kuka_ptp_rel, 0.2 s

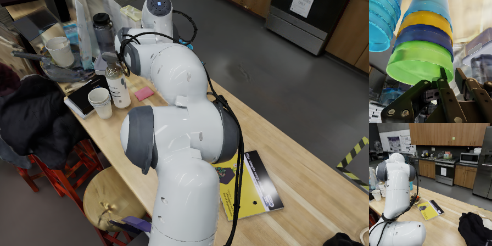R joints 35 36 24 -77 -9 151 -15, 508 707 225, 28 58 -76, -93 35 -7, 21. Camera -2 -39 821, 43 46 -78, 73 -68 0

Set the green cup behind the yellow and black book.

PTP_REL {A1 0.02, A2 0.00, A3 -0.06, A4 -0.17, A5 0.05, A6 0.36, A7 0.13}
GRIP(0.0)
